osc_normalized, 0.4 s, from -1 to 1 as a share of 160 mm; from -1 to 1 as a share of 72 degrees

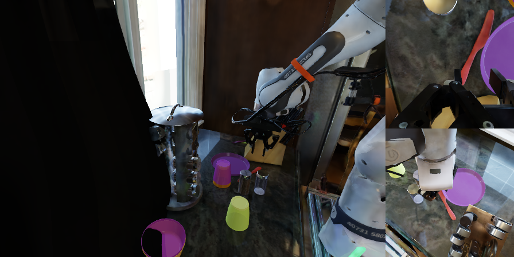R 298 -218 124, -2 1 -100, 100 -9 -2, 39. Camera 255 538 532, 39 -83 -40, -90 -43 1

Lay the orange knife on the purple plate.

[-0.024, -0.075, -0.040, -0.004, -0.011, -0.148, 0.11]
